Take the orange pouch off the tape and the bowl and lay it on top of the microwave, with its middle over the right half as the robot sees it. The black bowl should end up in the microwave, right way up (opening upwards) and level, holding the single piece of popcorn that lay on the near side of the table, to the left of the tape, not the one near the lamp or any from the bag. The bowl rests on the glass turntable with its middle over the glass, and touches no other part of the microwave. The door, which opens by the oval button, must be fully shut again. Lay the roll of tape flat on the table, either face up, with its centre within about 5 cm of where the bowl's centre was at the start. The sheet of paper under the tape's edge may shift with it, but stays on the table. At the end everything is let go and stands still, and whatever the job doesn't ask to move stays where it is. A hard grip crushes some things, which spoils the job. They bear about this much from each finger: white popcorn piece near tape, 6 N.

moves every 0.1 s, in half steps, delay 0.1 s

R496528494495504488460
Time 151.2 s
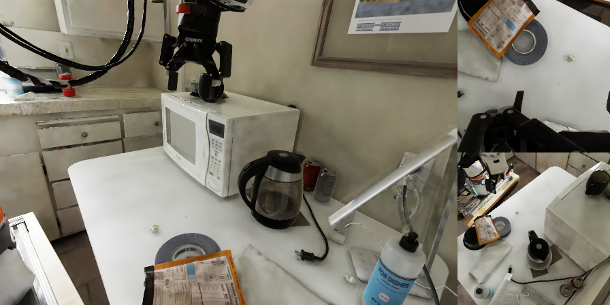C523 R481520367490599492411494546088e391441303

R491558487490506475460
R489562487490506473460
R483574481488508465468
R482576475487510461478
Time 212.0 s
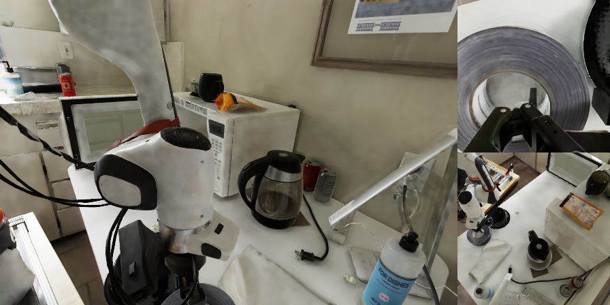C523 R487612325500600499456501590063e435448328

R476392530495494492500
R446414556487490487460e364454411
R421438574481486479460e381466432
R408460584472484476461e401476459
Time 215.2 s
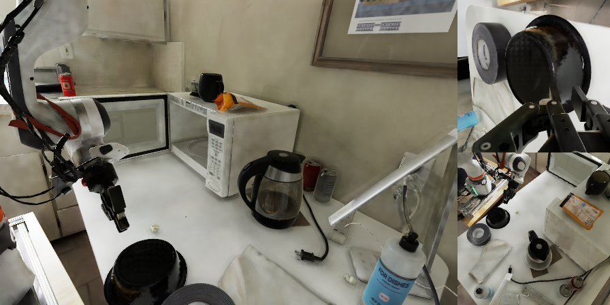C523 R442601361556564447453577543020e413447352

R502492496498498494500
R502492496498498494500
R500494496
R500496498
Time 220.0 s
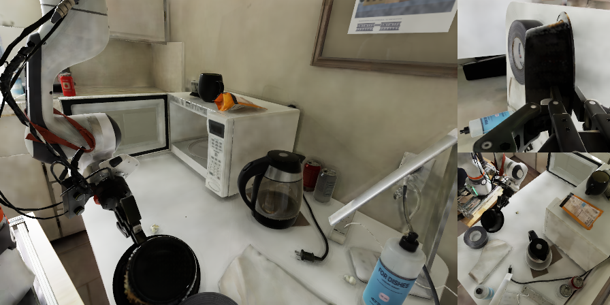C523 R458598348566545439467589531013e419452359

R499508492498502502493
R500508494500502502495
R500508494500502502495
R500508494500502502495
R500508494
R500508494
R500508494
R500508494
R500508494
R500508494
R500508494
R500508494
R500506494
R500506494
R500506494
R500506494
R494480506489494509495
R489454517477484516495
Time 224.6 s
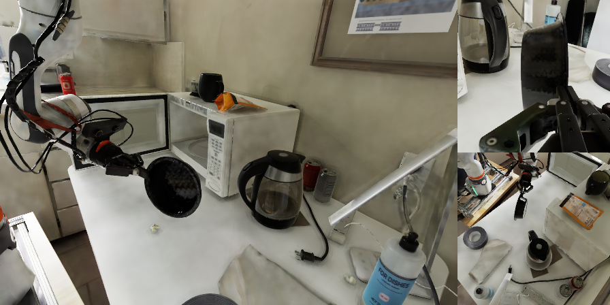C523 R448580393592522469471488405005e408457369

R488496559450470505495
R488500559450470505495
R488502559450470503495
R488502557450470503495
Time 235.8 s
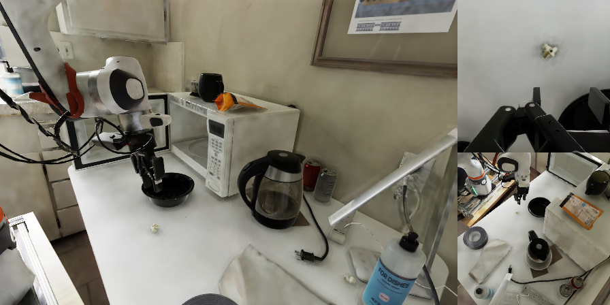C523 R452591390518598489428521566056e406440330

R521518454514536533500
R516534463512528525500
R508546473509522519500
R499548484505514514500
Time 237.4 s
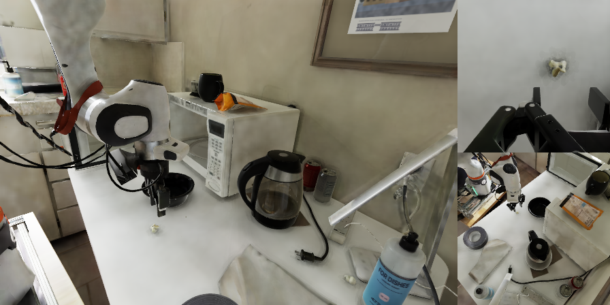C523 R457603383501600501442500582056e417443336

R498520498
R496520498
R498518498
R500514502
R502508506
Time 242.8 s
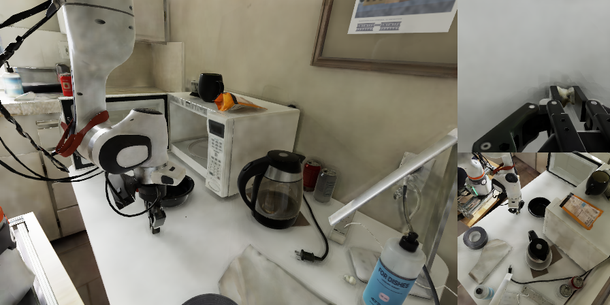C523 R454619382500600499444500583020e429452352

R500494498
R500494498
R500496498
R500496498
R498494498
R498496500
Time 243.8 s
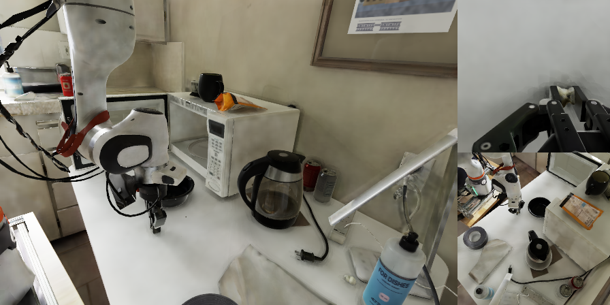C523 R454619382500600500444500583020e429452351

R498498496
R498498496
R496498496
R498500496
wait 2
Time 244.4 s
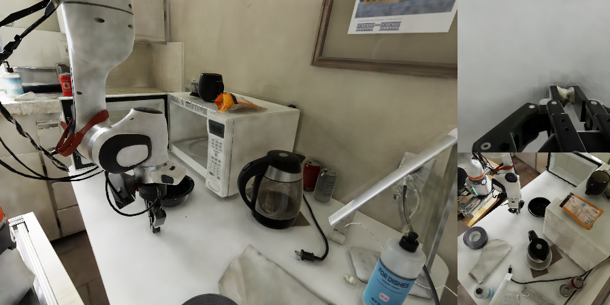C523 R454619382500600500444500583020e429452351

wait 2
R500472500
R500444500
R500416500498500500500
R500400500
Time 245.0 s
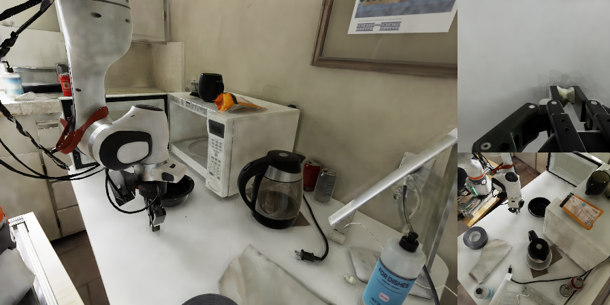C523 R454616382499600499444500583020e427450348

R498396504500498500500
R497400508500496500500
R494424534500486502500
R494444561502478502500
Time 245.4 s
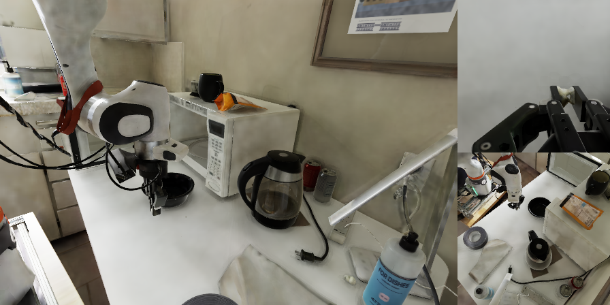C523 R455602383499600497442502582020e416443336

R494470587502470502500
R495490605502468502500
R495502601502470504500
R495512605502470504500
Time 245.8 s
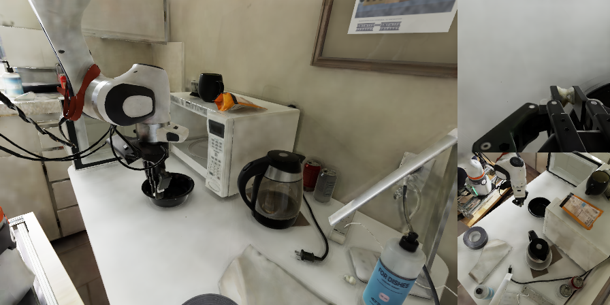C523 R455595392501600498432502573020e411441333

R497518606500468506500
R497522600500470506500
R497524606498468504500
R497526610500466504500
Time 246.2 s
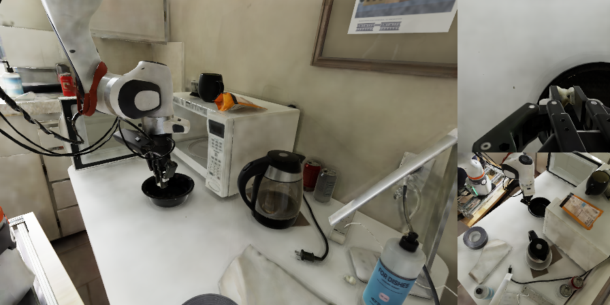C523 R454594404501600500422501562020e414443338

R499526598498470504500
R498538592498472504500
R500550586498474502500
R501572570498478502500
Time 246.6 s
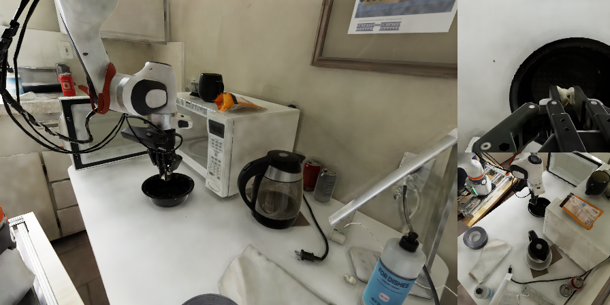C523 R454595414501600500415501552020e417445344

R500586554498484502500
R499580542500490504500
R500578536502494502500
R502570532
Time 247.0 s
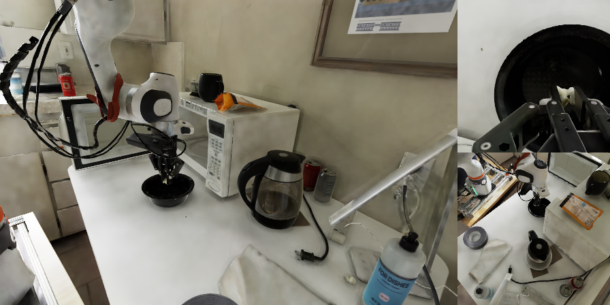C523 R454603420500600498411501545020e422450352

R504564528
R506558526
R506548526
R504544526
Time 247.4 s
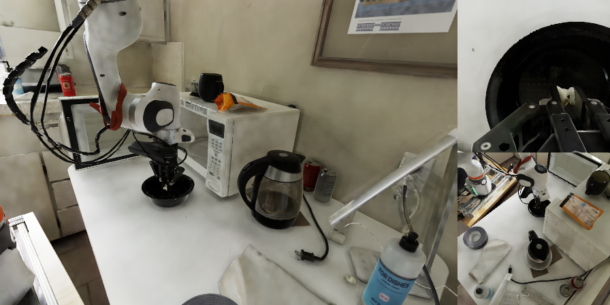C523 R454609420499600498410500544020e426453356

R504542526
R504542526
R504542524
R504542524
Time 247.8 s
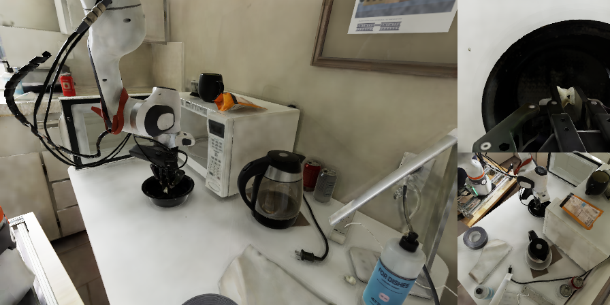C523 R454612421499600498410500543020e427455359

R504536524
R502530524
R502526524
R501524522
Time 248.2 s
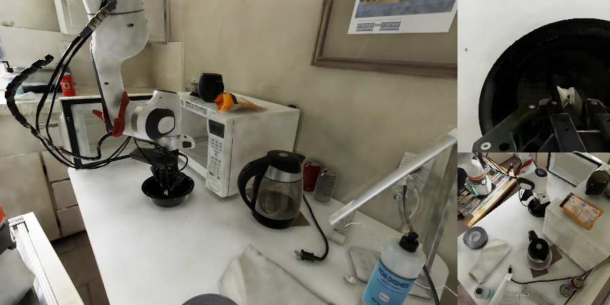C523 R454614421499600498410500543020e428456360

R503522522
R503522522
R501522518
R501516514
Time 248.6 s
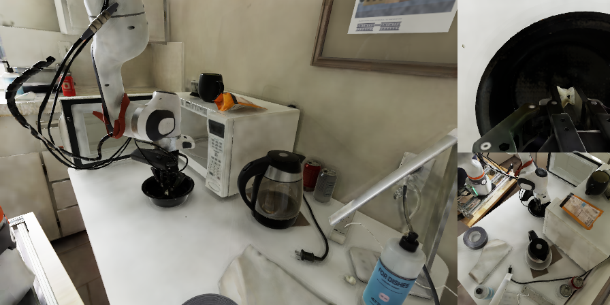C523 R454615422500600499410500543020e428457361

R501510508
R502502502
R502496500
R502494498
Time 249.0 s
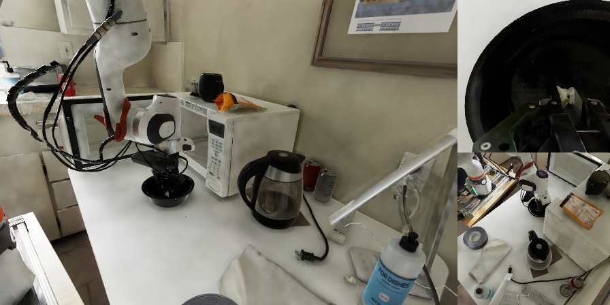C523 R454617424500600499410500544020e429459364

R500494498
R498494496
R498494496
R498494496
R498494496
R498494496
R498494496
R498496496
R498496494
R498498494
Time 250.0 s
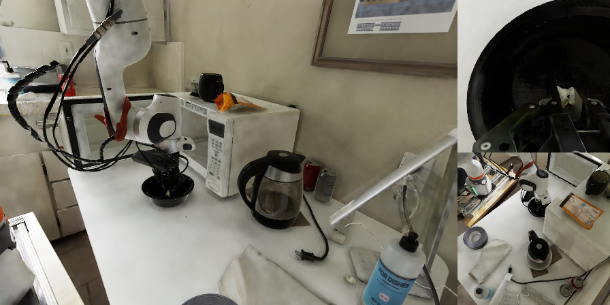C523 R454617424500600500410500544020e429459364

R498498494
R498500496
hold
hold
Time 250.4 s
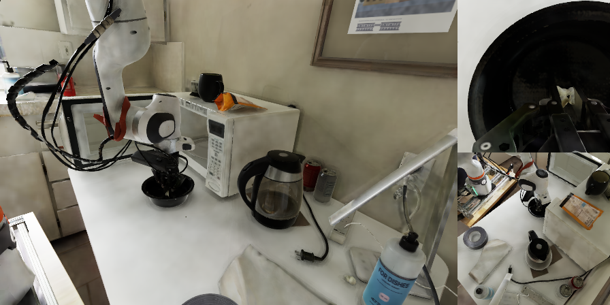C523 R454617424500600500410500544020e428458363

R500500500500500500516
R500500500500500500516
R500500500500500500513
hold
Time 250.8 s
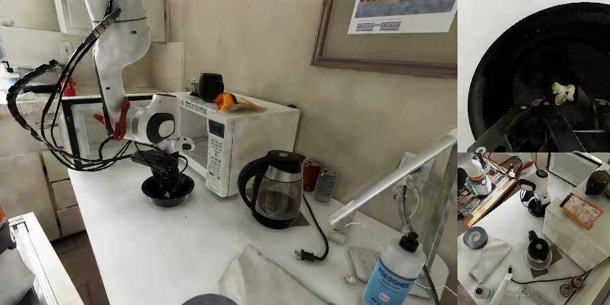C523 R454617423500600500410500544035e428458363

hold
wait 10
R500464502
R500426502
R498398498
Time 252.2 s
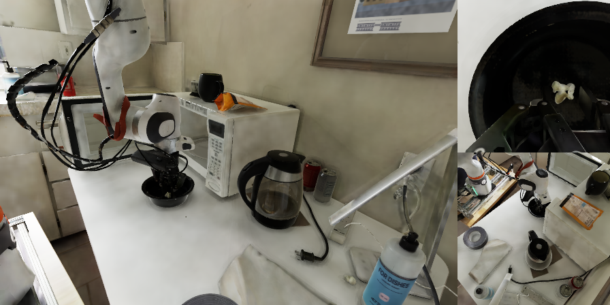C523 R454615424500600500410500544037e428457362

R496380494498498498500
R483400487497492488500
R473426484497486480500
R461460481496482470500
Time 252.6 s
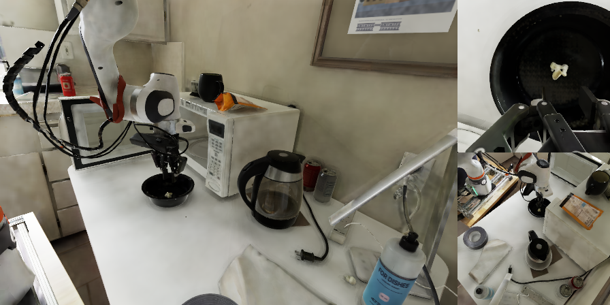C523 R455600425504600500409504542037e422450353

R454484479496478464500
R453494483495478460500
R455498487497476458500
R457498493499476458500
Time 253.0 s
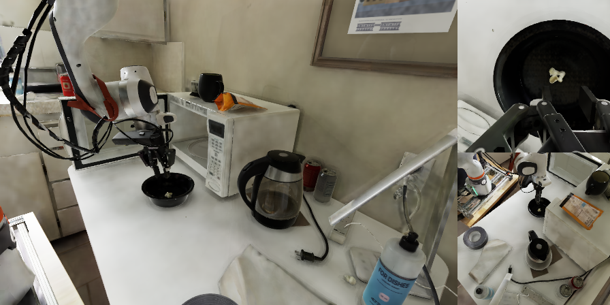C523 R449597422524597499408523530037e415447350

R461496493497476456500
R465494492497478456500
R466492494497478454500
R466492494497476454500
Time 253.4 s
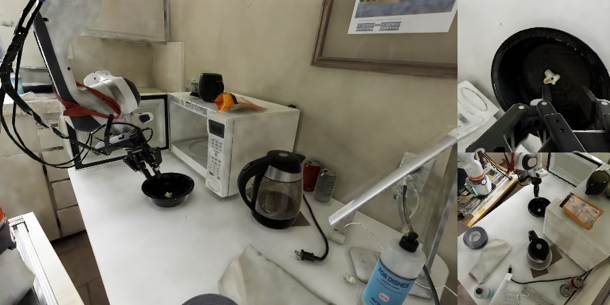C523 R443597420544590502412543518037e411446350

R464492494497476454500
R462494495495476454500
R460496495495476454500
R460500495495474454500
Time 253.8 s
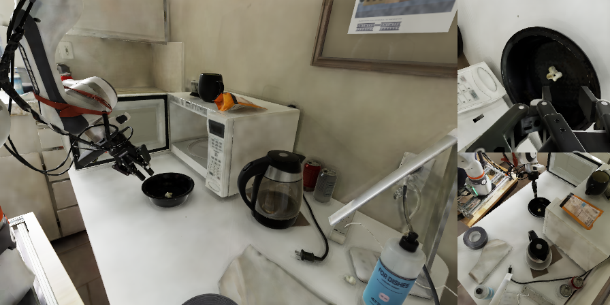C523 R438596418563577508422563507037e405446352

R458506495495474454500
R460512495493476456500
R464514494493480460500
R468516496494482466500
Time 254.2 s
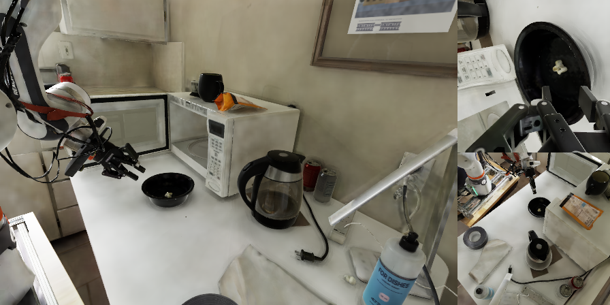C523 R433594417577562516438578498037e400448355

R478516499494488476500
R482516501495490480500
R484514501495490478500
R480512501494488476500
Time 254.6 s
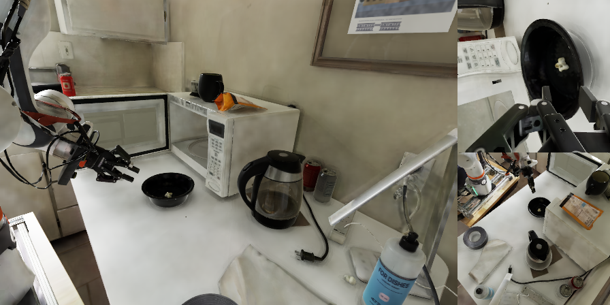C523 R430594416582553521447585493037e396450359

R476514502494488476500
R476516502495490480500
R482516505495494486500
R490516507497498490500
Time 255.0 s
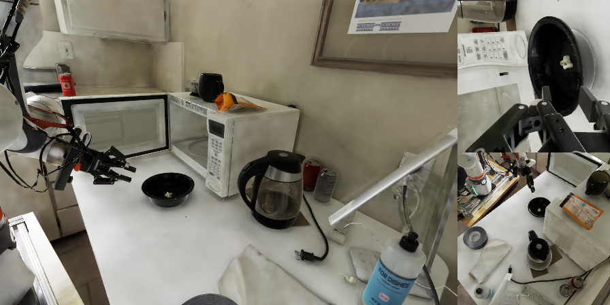C523 R427594415586545525456589490037e393452362

R494516506498500494500
R494514506498500494500
R494514504496500496500
R494514502
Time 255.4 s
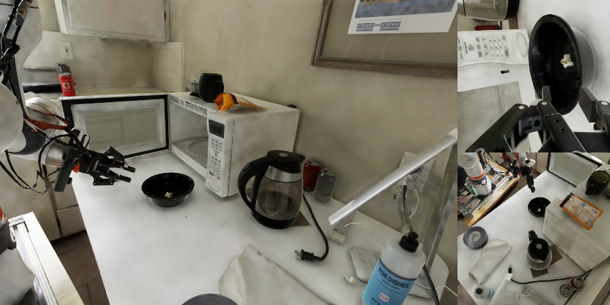C523 R427594416586543526458590489037e392453364

R496512500
R500506500
hold
R504498498
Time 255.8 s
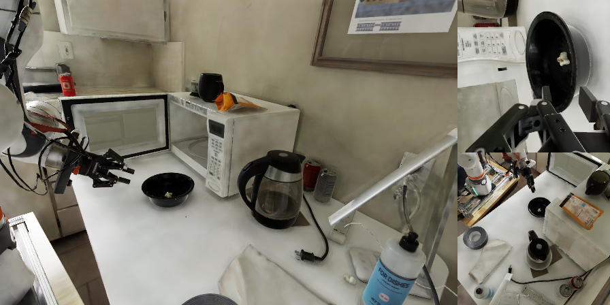C523 R426596417587542526459591488037e391455366

R504496496
R502496494
R500496494
R498496496
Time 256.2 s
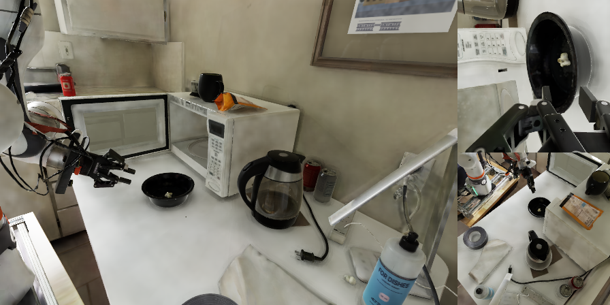C523 R426596417587542526460591488037e391455367

R498496496
R500496498
R500496500
R500496500
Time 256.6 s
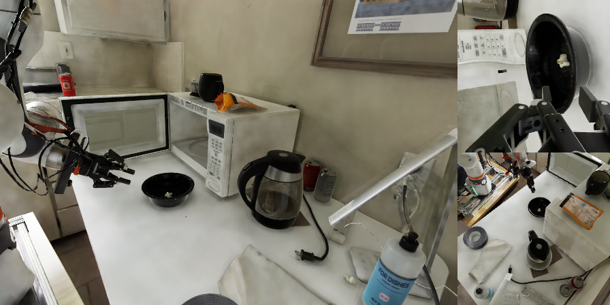C523 R426596416587542525459591488037e391455367

R500496500
R500496500
hold
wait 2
R502500496
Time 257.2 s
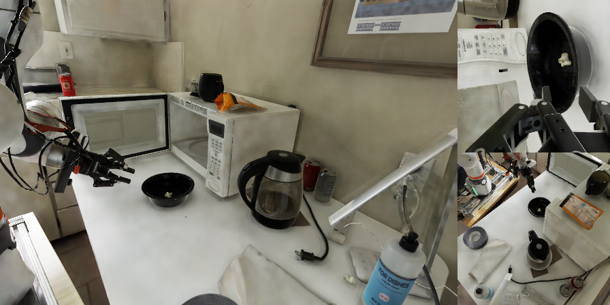C523 R426596417587542525460591488037e391455366

R502502496
hold
hold
hold
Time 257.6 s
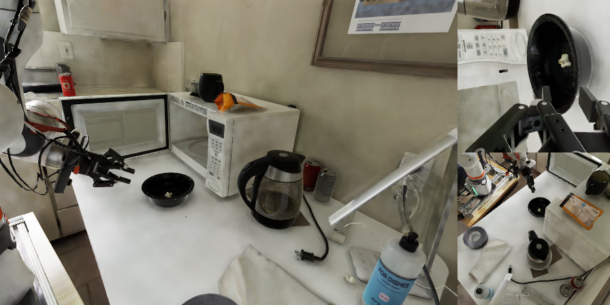C523 R426596416587542525460591488037e391455366

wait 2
R506526502
R514548503
R514548503
R517560509
R517564517
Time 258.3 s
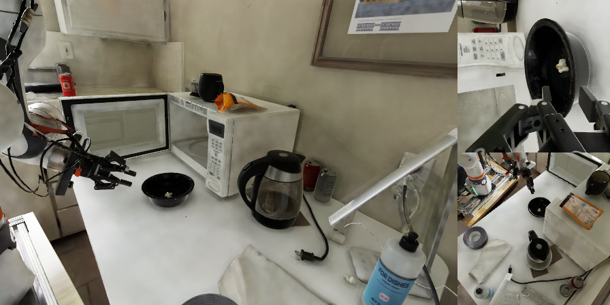C523 R428597415587543524459590487037e391455367

R515562521
R522554523
R524546522
R526538522
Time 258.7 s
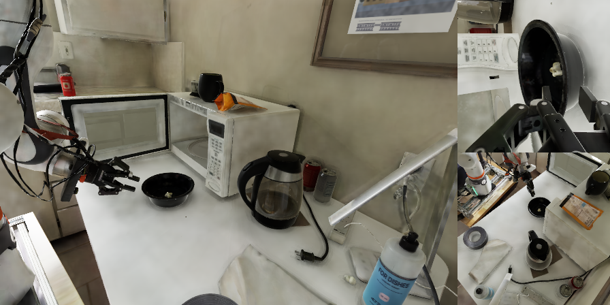C523 R430602415587542524460591486037e391459372

R519532521
R515528521
R515528519
R515528521506498502500
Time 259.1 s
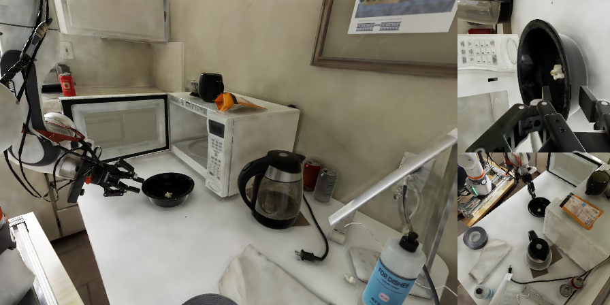C523 R434604416588542523460591486037e392461373

R517528519
R515528519
R511528517
R507526516
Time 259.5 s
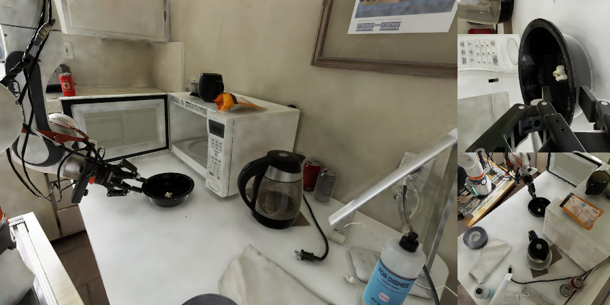C523 R436604417588542524460591487037e393461374

R503526516
R501524514
R501524514504496502464
R501524514504496502464
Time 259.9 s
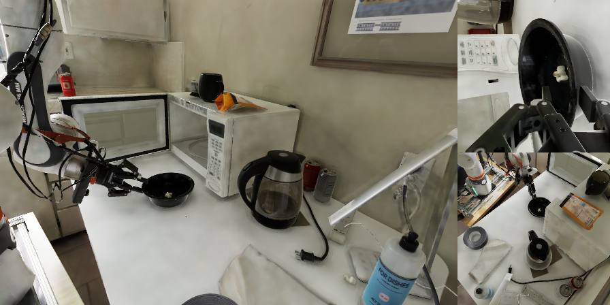C523 R436605417588542524460591487035e393461374

R501522512502498502468
R501518508502500500478
R500510506502500500488
R500504504500500500491
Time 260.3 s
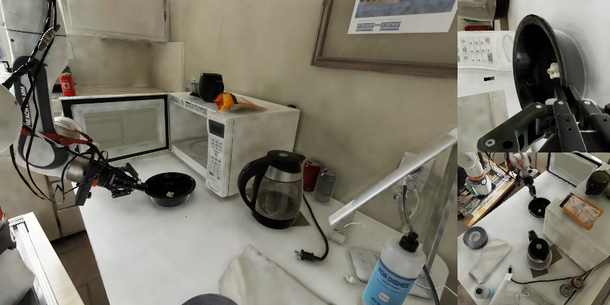C523 R437607419587542525460591488010e394463376

R500504502500500500491
R500504502500500500491
R500504502
R500504502
R500504500
R498504500
R498504500
R498504500
R498504500
R498504500
R498504500
R498504500
R498504500
R498504500
R495474510
R491442519
R486414529
R482388533
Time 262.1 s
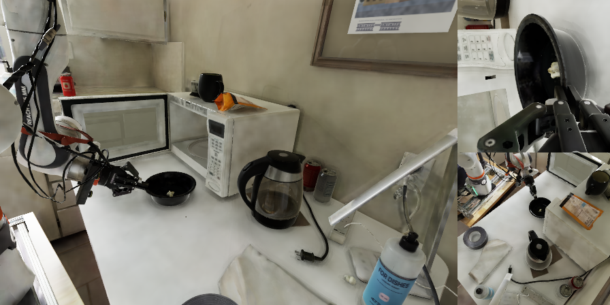C523 R437606421587542526460591489009e394462375

R479382540496494498491
R477386546496488498492
R476408554496482498493
R476428562496476498493
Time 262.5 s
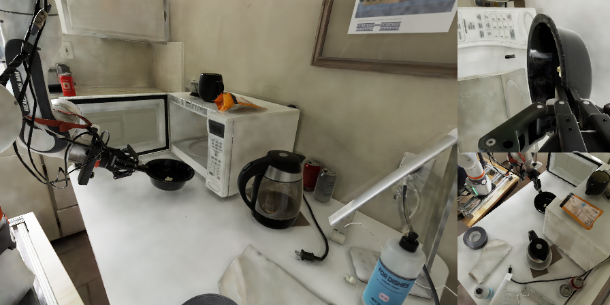C523 R434593430586541530461591489008e394456368

R480446555496476496493
R482456565496474496493
R483462573496472494493
R487464569496474494493
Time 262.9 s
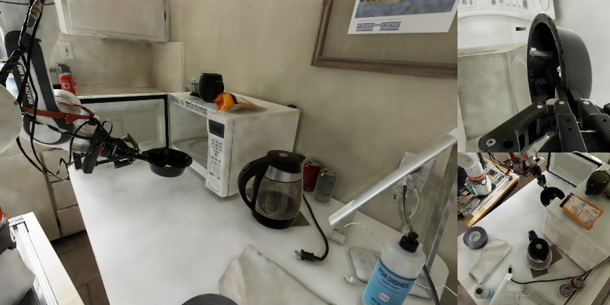C523 R431587440582540540463592485008e395453365

R495468577498474494493
R504472582496474494493
R507478568496480496493
R519484569496482496493
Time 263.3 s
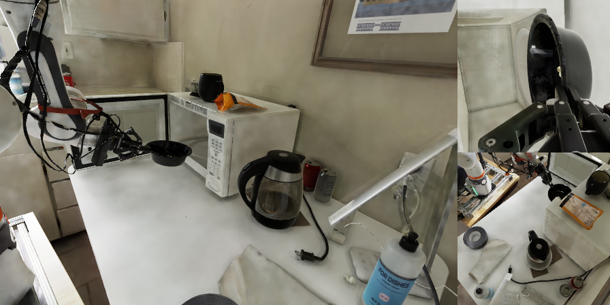C523 R431584451577538551466592481008e397454365

R527488574496482496493
R524490563496486496493
R536496562494488496493
R546498563494490496493
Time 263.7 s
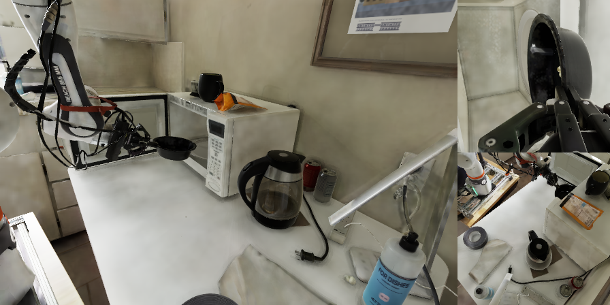C523 R435583461574538556468592479008e399455367

R542498559494490498493
R552500561494492498493
R556500564494492498493
R550500561494494498493
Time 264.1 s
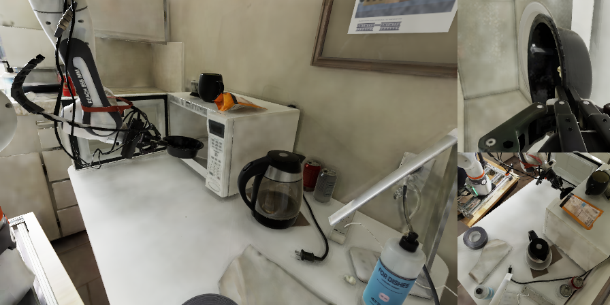C523 R442584468572539558468592477008e402457370

R554500564496492498493
R555502568496492498493
R550500565496492498493
R555500566496492498493
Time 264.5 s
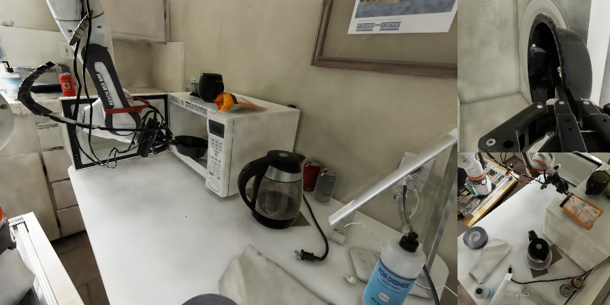C523 R451586475570540559468592476008e406461374

R555500570496492498493
R549498567496492498493
R553498571496492498493
R555498574496492498493
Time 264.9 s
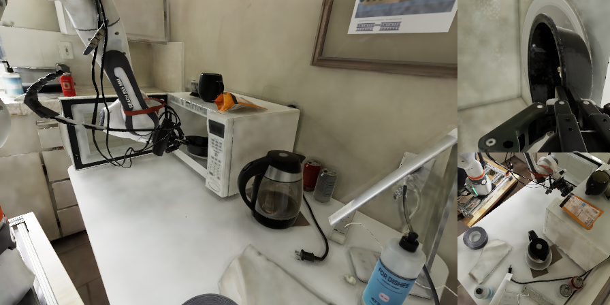C523 R461588483569540560468591475008e411466378

R549496571496492498493
R547498569496492498493
R541500565496492498493
R534500560496492500493
